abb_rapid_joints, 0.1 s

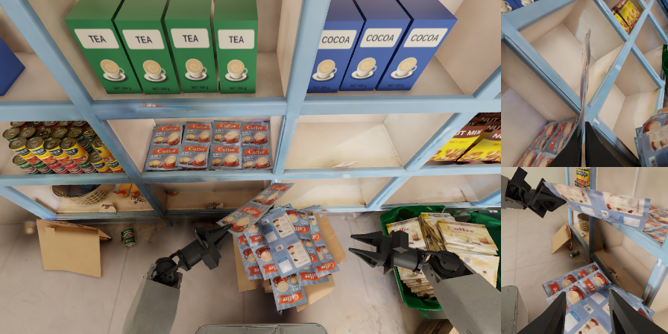R joints 28 -37 -1 100 -26 15 62, 360 -242 151, 34 93 -17, 94 -34 0, 35. L joints -23 12 -2 -96 -24 -49 30, 413 104 138, 57 -82 8, -58 -47 -66, 3. Torso joints -428. Base. Camera 159 58 833, 56 -2 -83, -1 -100 2
T_ROB_R: MoveAbsJ [27.6,-37.0,-1.3,99.8,-25.8,14.9,62.3], vmax, fine, tool0;
T_ROB_R: g_MoveTo 34.9;
T_ROB_L: MoveAbsJ [-22.5,12.0,-2.5,-95.9,-23.6,-48.5,29.7], vmax, fine, tool0;
T_ROB_L: g_MoveTo 2.9;
Set_torso [-428.0];
Set_base [0.0,0.0,0.0];

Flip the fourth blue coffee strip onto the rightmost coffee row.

T_ROB_R: MoveAbsJ [27.7,-37.1,-0.8,99.9,-25.7,14.9,62.0], vmax, fine, tool0;
T_ROB_R: g_MoveTo 36.2;
T_ROB_L: MoveAbsJ [-24.4,6.4,-0.4,-97.2,-40.7,-48.8,17.6], vmax, fine, tool0;
T_ROB_L: g_MoveTo 0.0;
